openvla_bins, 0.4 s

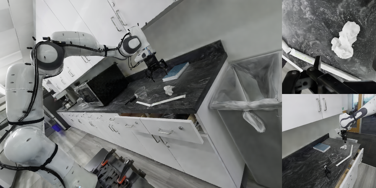R 129 -100 886, 52 80 29, 85 -48 -20, 87. Camera 382, -53 -79 -30

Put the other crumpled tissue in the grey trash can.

146 153 137 129 131 129 254
